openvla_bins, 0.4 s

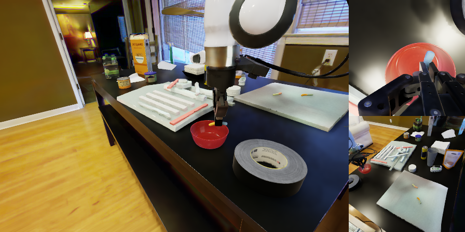R 136 15 518, 8 89 45, -10 45 -88, 7. Camera 337, -6 -89 -46

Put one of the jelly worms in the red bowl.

121 143 129 128 128 128 0
